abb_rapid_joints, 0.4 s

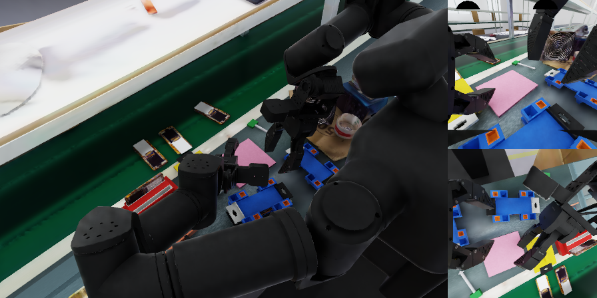R joints -86 -37 89 -129 -135 60 -55, 267 -2 123, 11 26 -96, 94 -35 1, 73. L joints 85 115 51 -134 -15 18 -8, 382 44 80, 47 -67 -57, -38 43 -82, 63. Camera -56 497 862, 47 -44 -77, -69 -73 0
T_ROB_R: MoveAbsJ [-85.9,-36.7,88.9,-128.6,-135.0,60.0,-54.9], vmax, fine, tool0;
T_ROB_R: g_MoveTo 72.6;
T_ROB_L: MoveAbsJ [84.8,114.7,51.3,-133.7,-14.8,18.3,-8.0], vmax, fine, tool0;
T_ROB_L: g_MoveTo 63.3;

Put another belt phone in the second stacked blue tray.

T_ROB_R: MoveAbsJ [-84.9,-44.4,85.7,-132.3,-131.9,61.7,-50.8], vmax, fine, tool0;
T_ROB_R: g_MoveTo 73.2;
T_ROB_L: MoveAbsJ [97.2,120.1,65.1,-123.5,25.6,19.0,9.8], vmax, fine, tool0;
T_ROB_L: g_MoveTo 69.3;
